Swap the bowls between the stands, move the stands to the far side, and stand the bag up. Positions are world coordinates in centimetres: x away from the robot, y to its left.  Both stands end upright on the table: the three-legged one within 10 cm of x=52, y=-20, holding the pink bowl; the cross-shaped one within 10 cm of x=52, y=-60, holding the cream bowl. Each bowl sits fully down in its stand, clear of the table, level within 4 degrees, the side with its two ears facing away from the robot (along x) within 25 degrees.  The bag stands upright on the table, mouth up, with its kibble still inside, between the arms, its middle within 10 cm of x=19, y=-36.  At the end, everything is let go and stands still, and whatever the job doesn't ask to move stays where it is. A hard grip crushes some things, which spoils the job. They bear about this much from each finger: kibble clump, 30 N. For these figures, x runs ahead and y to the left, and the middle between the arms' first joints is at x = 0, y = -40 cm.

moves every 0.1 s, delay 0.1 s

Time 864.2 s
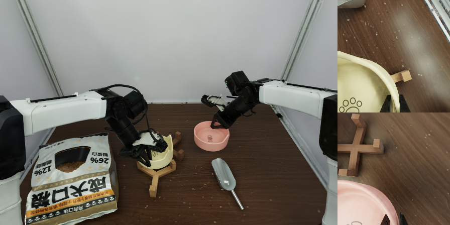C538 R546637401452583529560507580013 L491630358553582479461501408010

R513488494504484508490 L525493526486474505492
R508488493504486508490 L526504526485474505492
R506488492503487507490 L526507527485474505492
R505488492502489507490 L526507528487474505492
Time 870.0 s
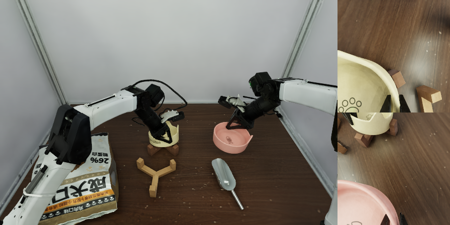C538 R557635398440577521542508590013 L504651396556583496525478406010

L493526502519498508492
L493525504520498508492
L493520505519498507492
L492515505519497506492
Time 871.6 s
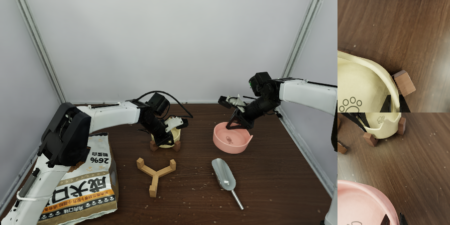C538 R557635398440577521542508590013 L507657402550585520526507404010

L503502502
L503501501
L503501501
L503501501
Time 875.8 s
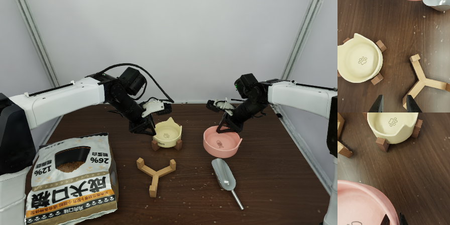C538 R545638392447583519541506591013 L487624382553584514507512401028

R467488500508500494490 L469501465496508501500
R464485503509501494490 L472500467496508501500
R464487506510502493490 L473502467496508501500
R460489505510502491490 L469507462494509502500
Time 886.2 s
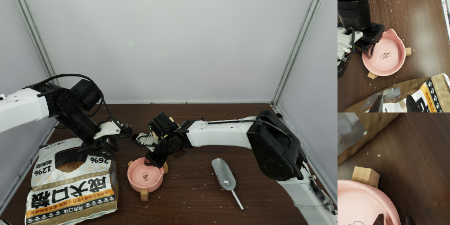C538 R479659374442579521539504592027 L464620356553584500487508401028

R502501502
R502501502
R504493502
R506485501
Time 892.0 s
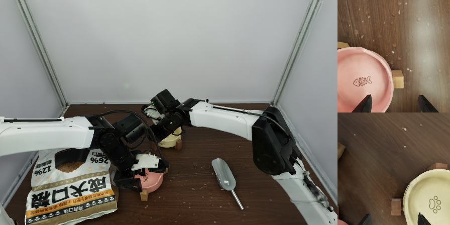C538 R484647399453577544569501572054 L483646346537593499489503401055

R497529505 L504524501
R497522505 L503520501
R498516505 L503517501
R497515505 L501518500
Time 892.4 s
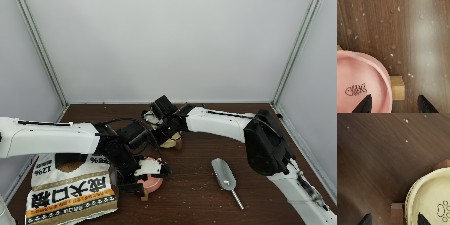C538 R483653400454577544569500572054 L484651346538593499489504401055

R498517504 L500519500
R499520504 L500519500
R500521503 L499519500
R500519503 L499517499
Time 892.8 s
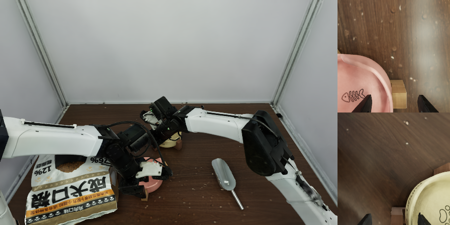C538 R483655400454577544569501572054 L485654346538593499489504401055

R500516503 L498514499
R500513502 L498511499
R501512502 L497510499
R501512502 L497510499
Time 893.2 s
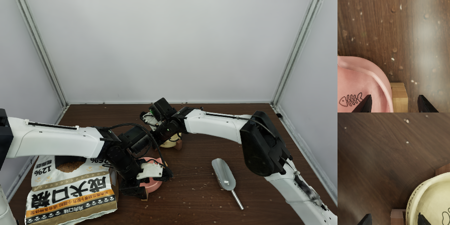C538 R482655400453577544569501572054 L485655347538592500489504401055

R501512501 L496511498499498502500
R501512501 L496510498
R502509500 L497506499
R501504500 L500502501
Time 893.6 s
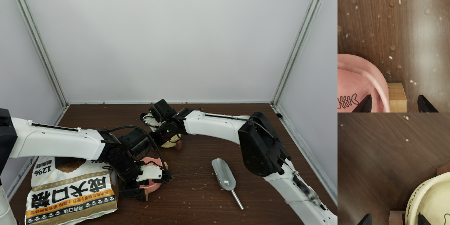C538 R483658401454578543569500572054 L484657346537593498490502401055

L501499502
hold
hold
hold
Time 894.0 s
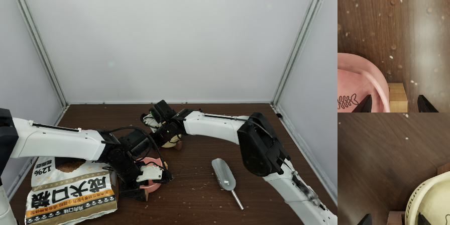C538 R483658401454578544570500572054 L484658346537593499491503400055

R500500500500500500460 L500499501500500500460
R500500500500500500460 L500499500500501500460
R500500499500500500460 L500499500500501500460
R500501497499499500477 L500499500499501500474
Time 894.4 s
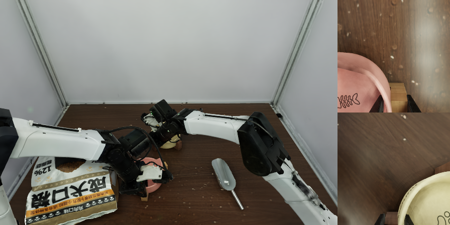C538 R483658402455577544570500571024 L484657346536593500491503400027

R500501498499499500477 L500499500499501500474
R500501498499500500477 L500499500499501500475
R500493498
R499485497
R501476499
R501468499
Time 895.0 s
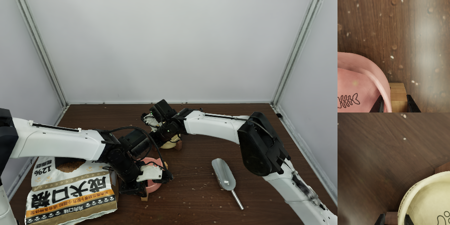C538 R484658401455578543570501571024 L484657346536593500491503400027

R508464502501497501490
R515461504503494502490
R526460506505487503490 L501491498
R540459506505480503490 L501483498
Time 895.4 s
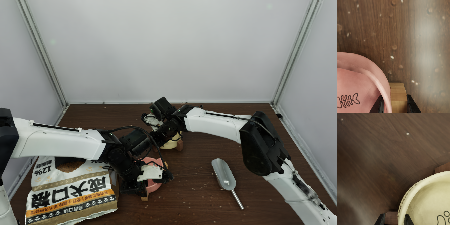C538 R486657399454581537567504574024 L484657346536593499490503401027

R536459507506482503490 L501482498
R535460509508479504490 L502470500
R532460507509476505490 L505457502
R523460502509477505490 L506456504502499497490
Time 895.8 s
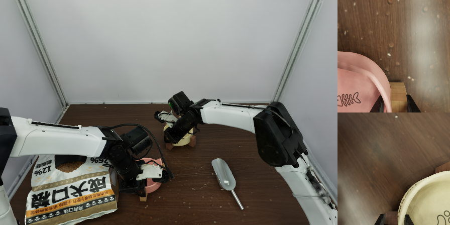C538 R502656401450582527555506584024 L483654345531595494490497401026

R520460500509477506490 L513448510504497495490
R519460500509477506490 L518442513506495494490
R523460500509476506490 L521435515506493494490
R517460500509480506490 L519444514507494494490
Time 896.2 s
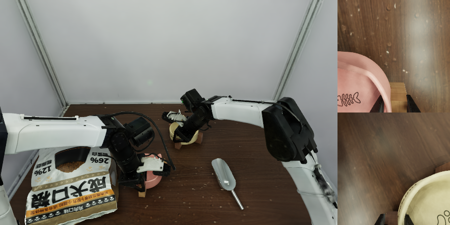C538 R509656400446582518542507591024 L485644346531595494491497400026

R519461500509480506490 L515447515506491496490
R519461499509479507490 L511451516505489499490
R523461498509476507490 L511447519504486500490
R516461496508479507490 L511454519506488499490
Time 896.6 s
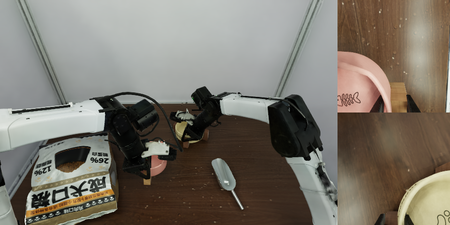C538 R517656401443581511529507596024 L489631349532595496497497400026

R519463498508479507490 L506455522507486498490
R520463498508479507490 L500456524507484498490
R522464498507477507490 L500450529507481498490
R516464500507481507490 L501456528508484497490
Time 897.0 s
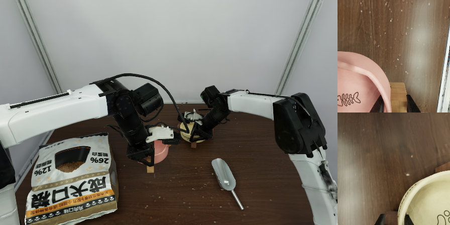C538 R526655400442581502514508599023 L491621353531595499506497400026

R514468501507480508490 L496458534509482495490
R513477499506479508490 L489462539509479495490
R513484496504479508490 L488463541510478495490
R511489494503480507490 L487464549511476494490
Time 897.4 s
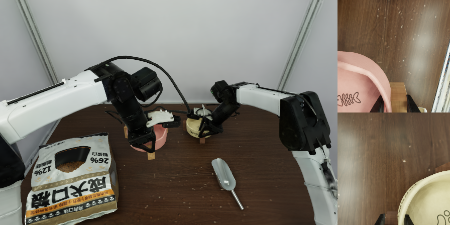C538 R534652401441581496500504600023 L489612361532594507523499403026

R510491494502482507490 L486466552512475493490
R507488495503484507490 L487471547511477494490
R503485497503486508490 L484476551511476494490
R500484497503488509490 L483478553512475495490
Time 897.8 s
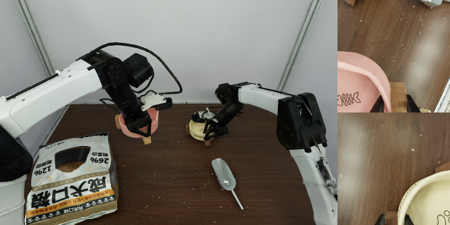C538 R539655401442581490490505599023 L485609371532594514539501408026

R497483497503490509490 L485479549512477494490
R496485497502492509490 L483479553513476494490
R496486497502493509490 L482478556514475493490
R495486497501493509490 L485476555515477493490
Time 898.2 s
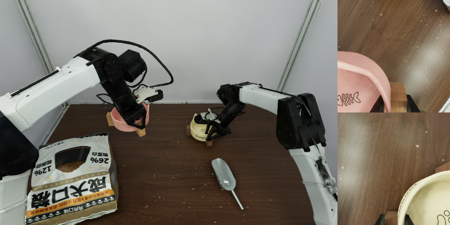C538 R541656400442581488485504599023 L479611380528594518555500416026

R495487497501494508490 L484476559516476493490
R494488497501495508490 L483477561516475493490
R494487498501495508490 L484477558516476493490
R493488498501496508490 L482480560516475494490
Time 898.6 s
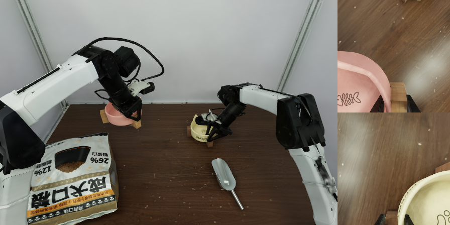C538 R541657400442581487483504599023 L472612393525593526571500430026

R493489498501496508490 L481484561515475495490
R493490498501496508490 L481485560516476495490
R493492498501496508490 L482492559515476495490
R493493498501496508490 L481497556515476496490
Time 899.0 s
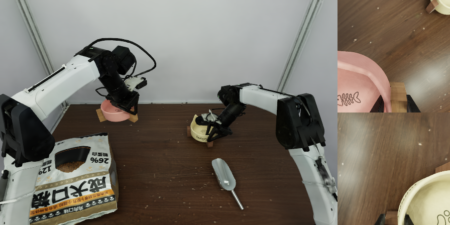C538 R541657400442581487483503598023 L467617402521593529582500442026

R493495498501496508490 L482500555516476496490
R493495497500497507490 L487495547516480497490
R494496496500497507490 L488502543515481497490
R494497496500497507490 L487510540513481498490
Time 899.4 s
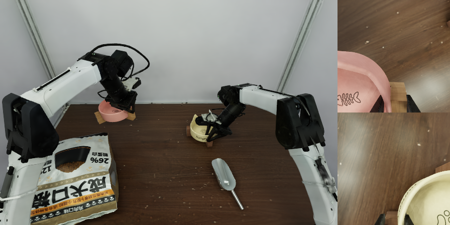C538 R541657401441580488482502598023 L464623411517592535590499457026

R494498495499497507490 L486521540511480499490
R495497495499497506490 L487514537511482499490
R496498494499497505490 L487516536511482500490
R496499494499497505490 L488517532511482500490
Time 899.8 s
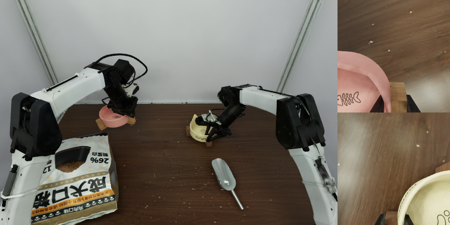C538 R541658401440579488482501598023 L462634415513593534594499466026

R496500494499497505490 L489521531511481501490
R496499494498497504490 L490515529511483501490
R497499493498497504490 L490517528510485502490
R497498493498497504490 L490515526509487502490
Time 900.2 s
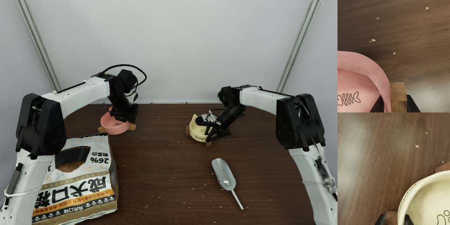C538 R540658401439579489482500598023 L461645417509594532597499476026

R497498493498497504490 L490514525509488503490
R497499493498497504490 L490513523509488503490
R497499493498497504490 L489505521509489503490
R497499493498498503490 L489501520510491503490
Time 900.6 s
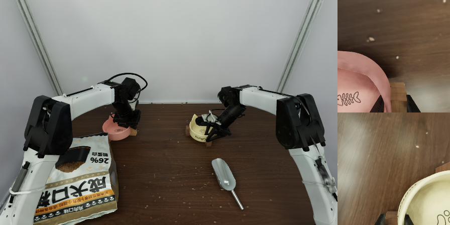C538 R540658401439578488481500598023 L461655418506595530598499481026

R497498494498498503490 L490496520510492503490
R497499494497499502490 L490497519510493503490
R498499495497500502490 L490500517508493503490
R498499496 L490502516507494503490
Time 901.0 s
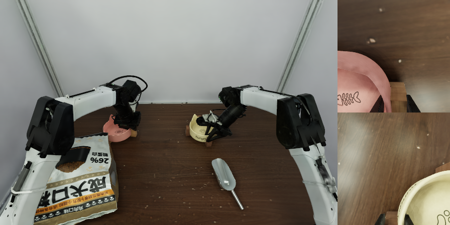C538 R541658401438577488480500598023 L461656420505595532598501482026

R498500497 L491504514506494503490
R498500497 L491506513505494503490
R498500497 L492506512505494502490
R498500497 L492505511505494502490
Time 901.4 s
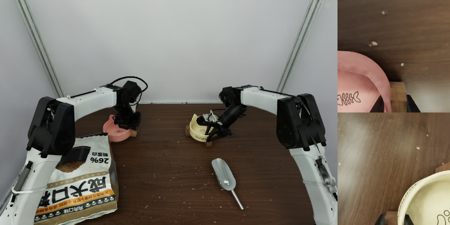C538 R541658401437577487480500598023 L460656420504594533598502483026

R498500498 L492505511505494502490
R498500498 L492505511504494502490
R498500498 L492505511504494502490
R499500498 L492504511505494502490
R499500498 L492504511504494501490
R499501498 L492504510504495501490
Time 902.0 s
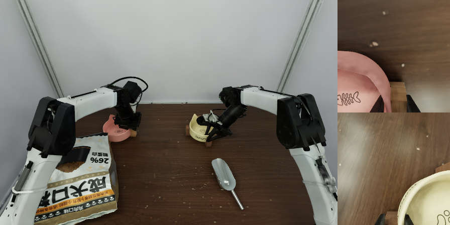C538 R541657401437577487480500598023 L460657421502594534599503484026

R499501498 L494503508503496501490
L495502506502498500490
L496502504
L497501503
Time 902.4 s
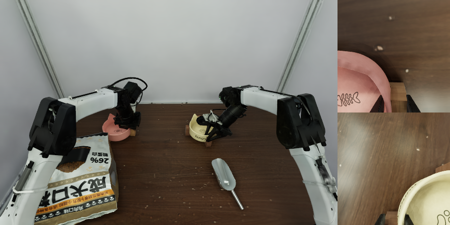C538 R540657401437576487480500598023 L459657422500593536599505487026

L497501502
hold
L500501498
L501501496
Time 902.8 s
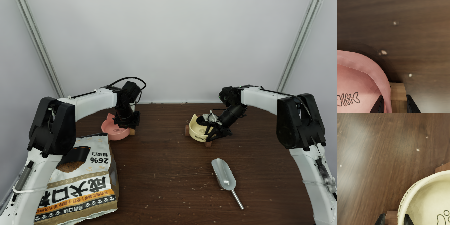C538 R540657401436576487480500598023 L458657424500593538599505488026

L501501496
L501501496
L500501496
L501501496
L500500496
L501500496
L501500496
R501501499500500499521 L501501496499501500519
R501501499500500499521 L501500496499501500519
R501501499500500499519 L501500496499501500518
R503500506503500499500 L503495498
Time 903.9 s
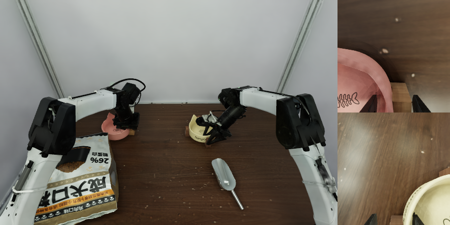C538 R539658398436575484480504598043 L457660423499593537599505489044

R506499509504501498500 L505493499
R506499509504500498500 L505493499
R506499509504500498500 L505493499
R508491509504500498500 L503487499
R511483510504501498500 L502481498
R513474509504500499500 L501470497
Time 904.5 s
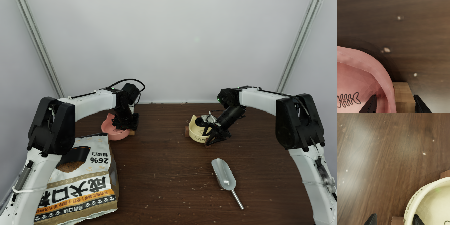C538 R539656399436575484480504598043 L456660423499593535599505489044

R515469508503500499500 L502459497
R514466504503500499500 L502442497505500498500
R511465501503500499500 L502430495507500497500
R499469488504499499500 L499424491512501495500
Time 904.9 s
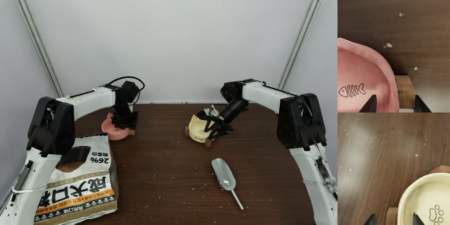C538 R541650400436575484481504598043 L456652421499594535599505489044

R488466481507499500500 L498420490517501493500
R485465481509499500500 L497432489517501493500
R474463479514499502525 L495444489517501493500
R468467480518499503525 L495456492517501493500
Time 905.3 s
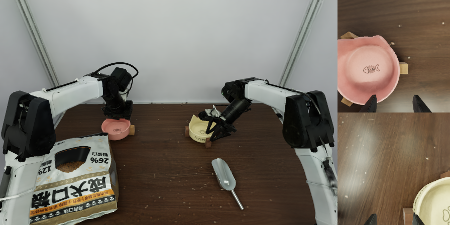C538 R539644392436575483479504598051 L454634417504589546599501489044

R467473477519500503517 L493463489517501493500
R474477489518501503500 L495468494514501494500
R472475494520502505500 L495462496517501493500
R471476494520503505500 L495459495518501493500
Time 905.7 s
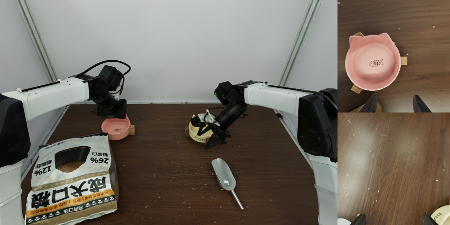C538 R530641382435575489476494597068 L452628412508584554599499488044

R468478486521503505500 L491463488517501493500
R471476491519502505500 L493465492515501494500
R469473492520502506500 L493464495516501493500
R470473494521503507500 L491468495515501493500
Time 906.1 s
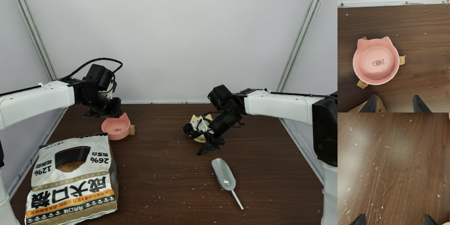C538 R522639374434575496475483595068 L449620407513577563599495486044

R468476488521504506500 L488473491514500494500
R471477490518503506500 L490475494512500495500
R469472492519503507500 L492472496513500495500
R469472494520504508500 L492474496513501495500
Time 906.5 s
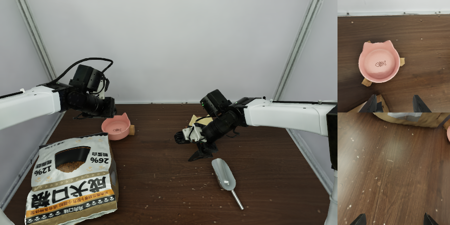C538 R514637367432573503474473593068 L446615403516571569599493485044

R467473487521504508500 L490477492512501495500
R471474490519503507500 L492479494510500495500
R470470491519504508500 L493476496511500495500
R470469493520505509500 L494478497511500495500
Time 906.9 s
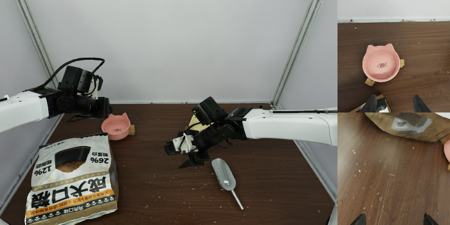C538 R506636359431571510473462589068 L444611399518565574598491484044

R467469488521505510500 L492482494510500496500
R472471489518504509500 L493483496509500496500
R471468491518505510500 L494481497509500496500
R471466493519506511500 L494482497509501496500
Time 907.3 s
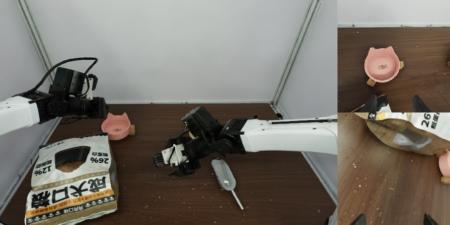C538 R498635352429569516473452583068 L442609397519561577598489483044

R466466487521506511500 L494483495509501496500
R471467488518505511500 L495485497508500497500
R471465489518505512500 L496484498508500497500
R472465492518506512500 L496484498508500497500
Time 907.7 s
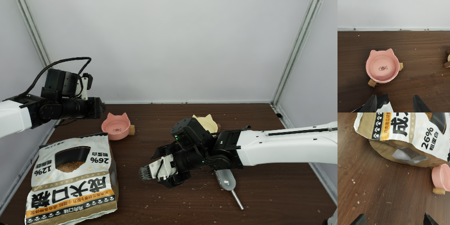C538 R489632344427564522472442576068 L440606395521557579598488483044

R468465488519506512500 L494487496508500497500
R472469489516505512500 L495487497507500497500
R469469489516505512500 L495486498508500497500
R467470491516506512500 L496486499507500497500
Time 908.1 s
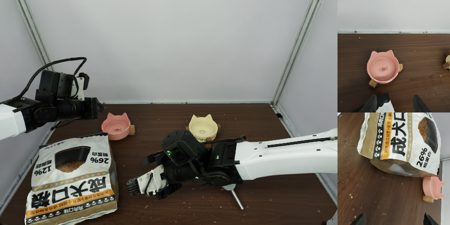C538 R482629336424558529474432569068 L439605393522555581598488482044

R462469487518506512500 L495488498507501497500
R466467489516505512500 L496488499506500497500
R465464489517505514500 L496487499507500497500
R465464490517505514500 L497487499506500498500
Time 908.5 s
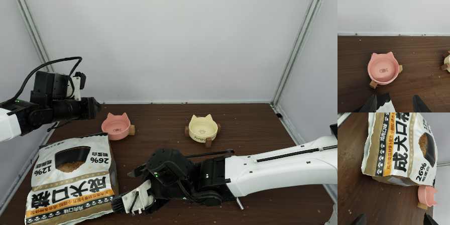C538 R474629329423554534474425561068 L438603392522552582597487482044

R460464485519505515500 L497489498506501498500
R466467488516504513500 L497489499506500498500
R468473487516505514500 L497490499505500498500
R468477489517505514500 L497490499505500498500
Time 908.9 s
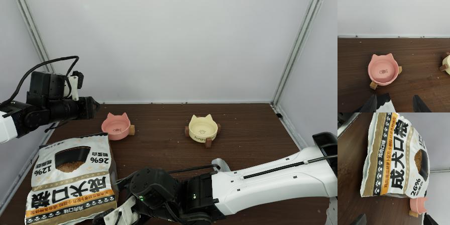C538 R465629322421548538475418552068 L437602391523551583597486481044

R465479487517505515500 L496490499505500498500
R466490484518504515500 L496490499505500498500
R470495486518504516500 L496490499505500498500
R473497491518505517500 L497491499504500498500
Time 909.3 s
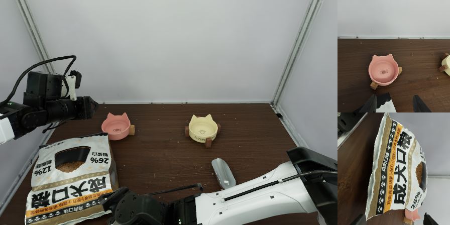C538 R457636315419540542477411540068 L436601390523549584597486481044

R478500496516505517500 L497492499504500499500
R483499499514505517500 L497493499504500499500
R487494501512505517500 L497494499503500499500
R490490502511505516500 L497494499503500499500
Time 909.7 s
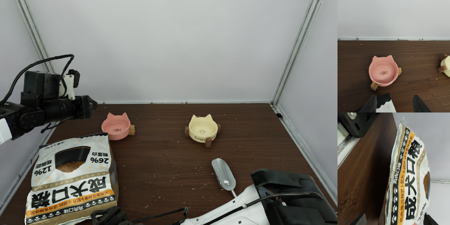C538 R452647313417531546481406528068 L436600389524548584597486481044

R493486502508505514500 L497495500503500499500
R496486502506505513500 L498495499
R497486502505505512500 L498495499
R498486502504504511500 L498495499
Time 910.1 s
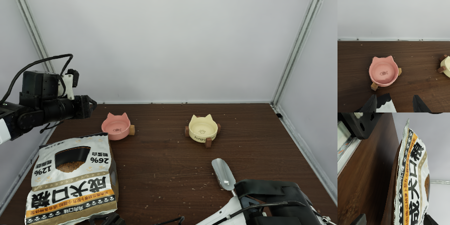C538 R450649312416526547484404524068 L436599389524548585597486481044

R499489502503504510500 L498496499
R499489502503504510500 L498497499
R500490502503504509500 L497497499
R500492502503504509500 L497497499
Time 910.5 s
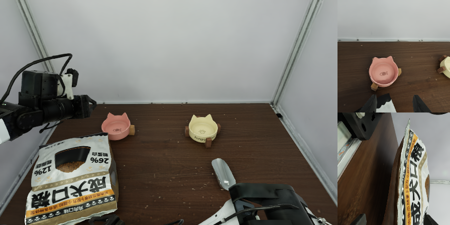C538 R450651312415524547485404522068 L435599389524547585597486481044

R501490502502504508500 L498497499
R501487502502505509500 L499497500
R501484502502505508500 L501498501
R501483502502504508500 L501498502
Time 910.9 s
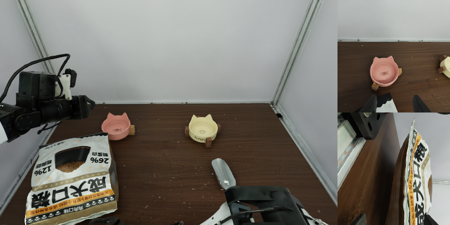C538 R450653312415523547486403522068 L435598388524547585597486481044

R501484502502504508500 L500498502
R501484503502504508500
R501485502501504507500
R501489501501503506500
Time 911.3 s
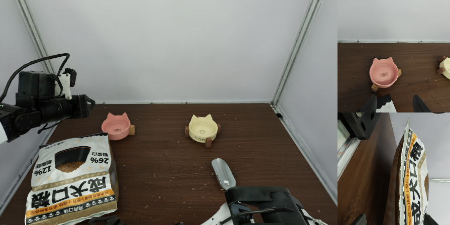C538 R450650313415519550490403521068 L435598389524546586597485480044

R501493501500502504500
R500496501
hold
hold
